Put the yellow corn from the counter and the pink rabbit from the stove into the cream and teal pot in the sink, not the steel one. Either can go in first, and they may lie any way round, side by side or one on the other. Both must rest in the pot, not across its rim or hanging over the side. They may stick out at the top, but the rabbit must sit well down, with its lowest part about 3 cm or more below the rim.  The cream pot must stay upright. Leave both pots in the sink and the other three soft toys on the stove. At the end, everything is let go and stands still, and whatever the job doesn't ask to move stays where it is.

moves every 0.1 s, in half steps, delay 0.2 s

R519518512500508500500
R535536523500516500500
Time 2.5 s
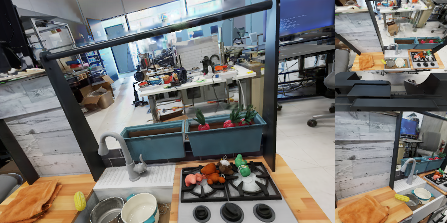C522 R420515303509568573599502485074

R550562529497522499500
R562594526487528501500
R565618520480530502500
R548600506480524502500
R548594502483524503500
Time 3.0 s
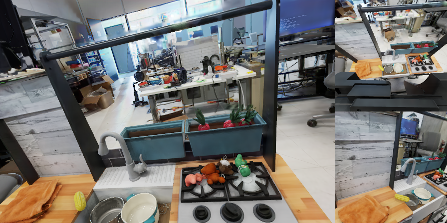C522 R428518311518563576597503475074

R553592511488526503500
R563604516485530502500
R548602502481524504500
R548602499481524504500
R552598506486526504500
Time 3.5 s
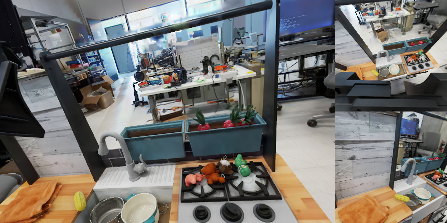C522 R437528317528563572593503463074

R563606512485530502500
R547598497483526503500
R548594499485526502500
R553590508489528502500
R563602512488530503500
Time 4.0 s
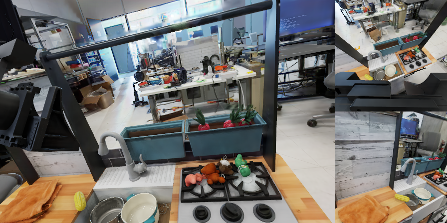C522 R447538324538563568586502450074

R549586501486526504500
R552572509492526502500
R560560523497528499500
R568570529497530499500
R553568511492524502500
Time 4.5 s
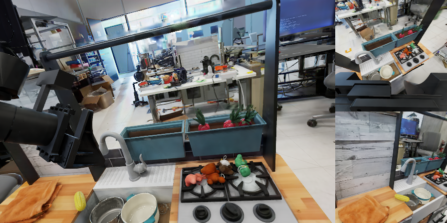C522 R455550328545565561579502439074

R551572507492526502500
R557570517496528500500
R566576526497530499500
R552570509494526501500
R552574506493526500500
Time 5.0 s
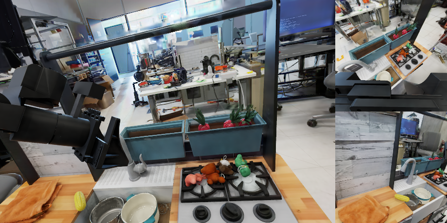C522 R464560335554564554570502429074

R557572513496528500500
R565582520496530500500
R551574504494526501500
R552578502492526502500
R556578509494528501500
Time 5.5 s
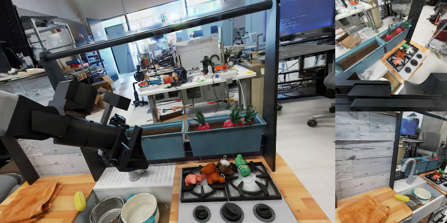C522 R474570341562564546558502419074

R563586516494530501500
R550580498491526501500
R544578492491524501500
R541572494492522502500
R541568499494522501500
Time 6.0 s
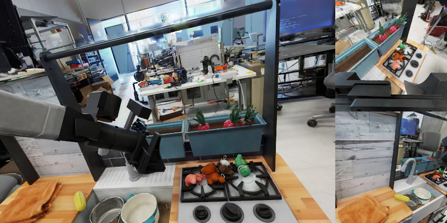C522 R482578346567564538548501412074

R537568492494520501500
R531566486492518502500
R524560481490514503500
R521558481492512502500
R519556482492512502500
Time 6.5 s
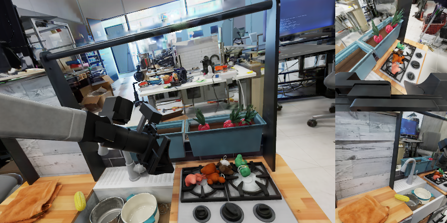C522 R488583350570563533541502409074

R521558481489512502500
R521560481489512502500
R521560481490510503500
R519558477490510503500
R515554475490508503500
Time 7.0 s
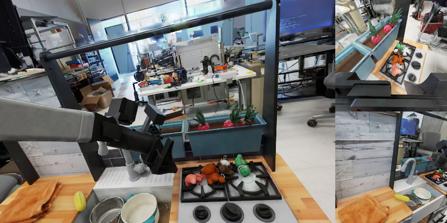C522 R490585352572563530537502407074

R510552473490508503500
R507550473490506503500
R507550473490506503500
R507550473489506502500
R506546475490504503500
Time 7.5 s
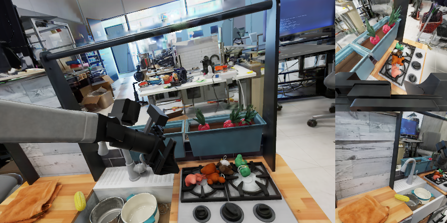C522 R491586352572563529536503407074

R504530484494502501500
R501508495
R500496500
R498496501
R498496501
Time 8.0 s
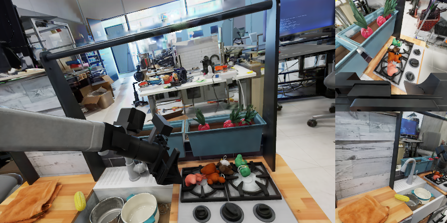C522 R492592348572565525534499406074

R498496501
R497498499
R497498499
R496498498
R496498498
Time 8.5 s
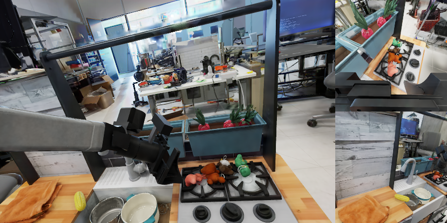C522 R492592349572564525534499406074

R497498499
R499492503
R499492503
R499492503
R512504509503496493500
R528516516506494490500
R540534516503490486500
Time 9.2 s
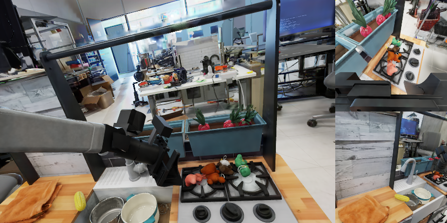C522 R493591350573562528534501406074

R543558505497490488500
R538574494492492491500
R530578492490492494500
R523560500492494495500
R521542511498494497500
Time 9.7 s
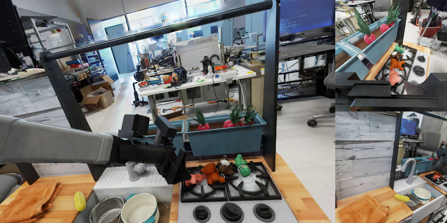C522 R499597351577555532538501407074

R517532513501494497500
R515528510
R514534503
R514540503
R511544503
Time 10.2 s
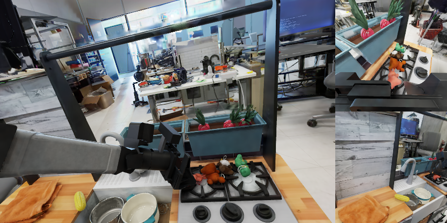C522 R501599353578553533540499408074

R511544503
R508538502
R505530501
R505526501
R505524501
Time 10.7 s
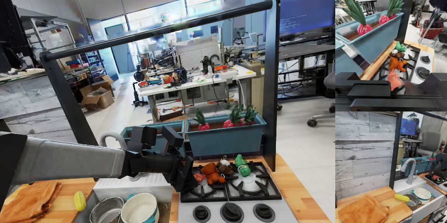C522 R502602353578553533540499408074

R505524501
R505524501
R503524498
R502518496
R501508497
hold
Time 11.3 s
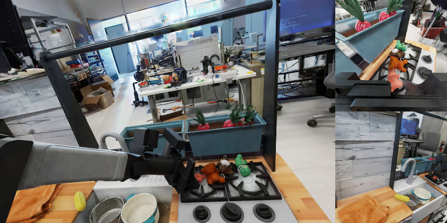C522 R503606353577554534541499409074

R500494504
R500494504
R499496503
hold
R498502497
